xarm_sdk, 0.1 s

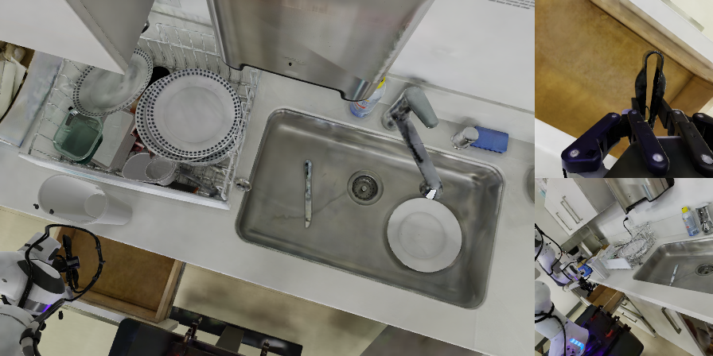R 283 480 -18, 1 -2 -100, -52 86 -2, 30. Camera 465 -50 1077, 20 6 -98, 28 -96 0
arm.set_servo_cartesian([283.4, 480.4, -17.8, -179.1, -0.2, -149.0])
arm.set_gripper_position(283)

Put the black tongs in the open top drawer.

arm.set_servo_cartesian([289.5, 493.7, -100.5, -179.7, 0.2, -150.4])
arm.set_gripper_position(0)
